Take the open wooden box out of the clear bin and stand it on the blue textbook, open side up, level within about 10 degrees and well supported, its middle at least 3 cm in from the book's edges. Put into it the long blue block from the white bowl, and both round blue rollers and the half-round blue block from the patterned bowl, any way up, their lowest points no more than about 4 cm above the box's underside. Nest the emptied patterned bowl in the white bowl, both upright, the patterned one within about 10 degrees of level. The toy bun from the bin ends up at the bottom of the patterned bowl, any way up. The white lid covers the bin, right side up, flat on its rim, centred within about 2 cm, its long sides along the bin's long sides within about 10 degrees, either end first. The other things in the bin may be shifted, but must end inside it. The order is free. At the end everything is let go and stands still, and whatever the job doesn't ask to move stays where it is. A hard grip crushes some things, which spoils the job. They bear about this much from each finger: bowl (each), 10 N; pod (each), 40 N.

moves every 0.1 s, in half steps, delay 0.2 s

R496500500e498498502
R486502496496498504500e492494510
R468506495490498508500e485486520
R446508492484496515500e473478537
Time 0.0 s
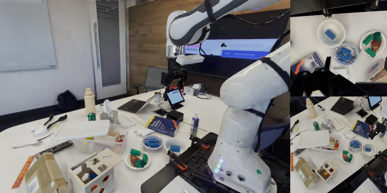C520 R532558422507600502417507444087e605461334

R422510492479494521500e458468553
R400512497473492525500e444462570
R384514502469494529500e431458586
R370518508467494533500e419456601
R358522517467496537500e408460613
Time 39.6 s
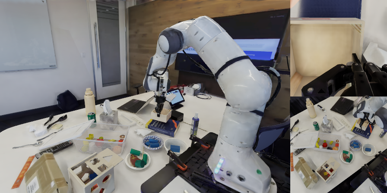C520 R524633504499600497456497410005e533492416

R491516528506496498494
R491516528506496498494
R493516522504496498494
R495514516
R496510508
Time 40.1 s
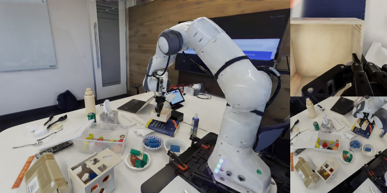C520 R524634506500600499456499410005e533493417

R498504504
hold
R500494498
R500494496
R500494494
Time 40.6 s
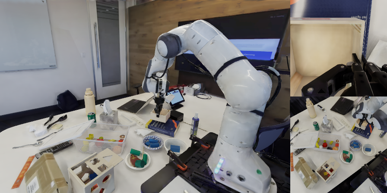C520 R523636508501600500457500410005e532496418

R500494494
R500494494
R500494494
R500494494
R500494494
R500496494
R502496494
R502498492
R502500494
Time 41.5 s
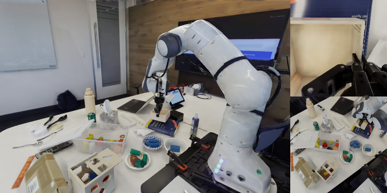C520 R523635508500600500458500409005e532495418

R502500496
hold
hold
hold
hold
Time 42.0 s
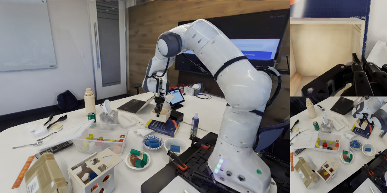C520 R523635507500600500457500410005e533495418

R500516500
R500528500
R500536500500500502494
R502540504
R504538510
R502538512
R500536514
R499538516
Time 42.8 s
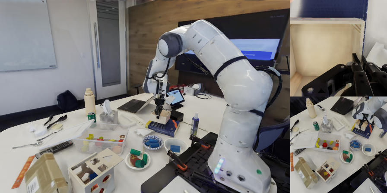C520 R524638505499600498457498410005e533496419

R497538516
R497538518
R497532520
R497528522
R495524522
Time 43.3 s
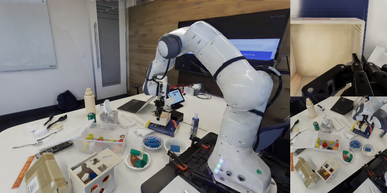C520 R524641504500600498457498410005e533497420

R495522522
R495520522
R495520522
R497520518
R498516514
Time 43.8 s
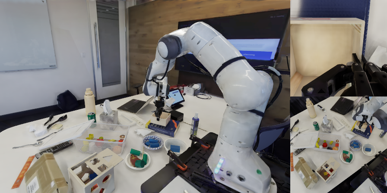C520 R524642505499600498457498410005e533498420

R500510508
R500502504
hold
R504498498
R504496498
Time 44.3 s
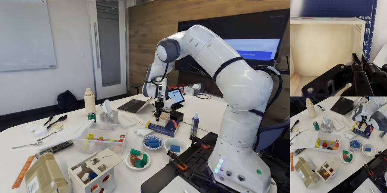C520 R523645507499600500457499410005e532501421

R504496498
R502496498
R500498496
R500498496
R500498496
R500498496
R500498496
R500498496
R500498496
R500498496
R500498496
R500498496
R500498496500502500524
R500498496500502500524
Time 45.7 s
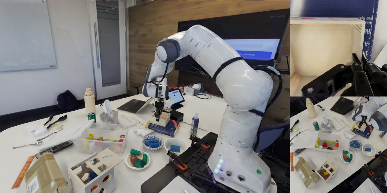C520 R524645508499600500457500410005e532501421

R500498496500502500524
R500498496500502500520
R500498496500502500510
R500498496
R500498496
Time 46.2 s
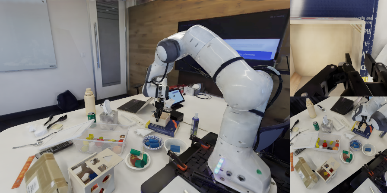C520 R524645508499600500457500410029e532501421

R498498496
R498496498
hold
hold
hold
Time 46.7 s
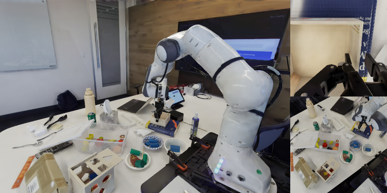C520 R523645507499600500457499410030e532501421

R504472496500506500500
R506444490500512500500
R509438478498526500512
R509442464498538500512
R510462452496548500509
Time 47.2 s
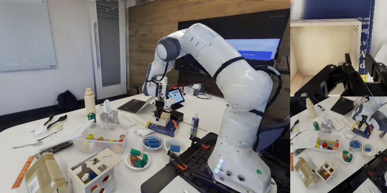C520 R524641507499600501453500412031e532499419

R514480448496552500500
R516494445498552500500
R518500451498552500500
R519502455500554500500
R517500461502554498500
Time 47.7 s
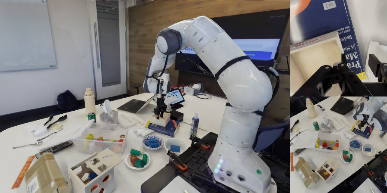C520 R526635499499600499429499430042e531492413

R517500463504554498500
R515498466504554498500
R515498466504554498500
R515498466506554498500
R515496468506554498500
